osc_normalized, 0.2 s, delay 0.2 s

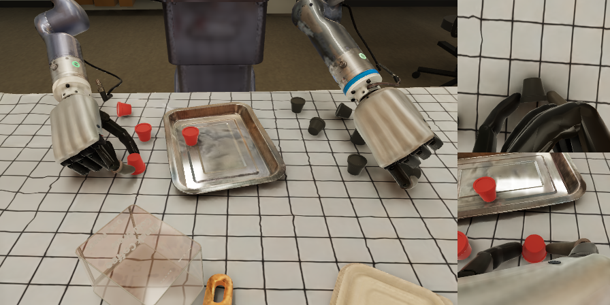R 448 -122 14, -3 80 -61, 100 3 0, 26, tips 1 97 116, -10 123 142, -23 81 103, -33 82 79, -50 83 72. L 471 320 17, -1 30 -96, 100 5 1, 29, tips 15 93 117, 37 118 140, 35 78 87, 45 82 71, 57 85 57. Camera 863 31 362, -79 1 -62, 0 100 1

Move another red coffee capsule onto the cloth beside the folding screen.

[-0.002, -0.056, 0.130, -0.134, 0.002, -0.004, 0.81, 0.000, 0.000, 0.000, 0.000, 0.000, 0.000, 0.000, 0.000, 0.000, 0.000, 0.000, 0.000, 0.000, 0.000, 0.000, -0.052, -0.127, 0.135, -0.120, 0.031, -0.046, 0.80, 0.000, 0.000, 0.000, 0.000, 0.000, 0.000, 0.000, 0.000, 0.000, 0.000, 0.000, 0.000, 0.000, 0.000, 0.000]
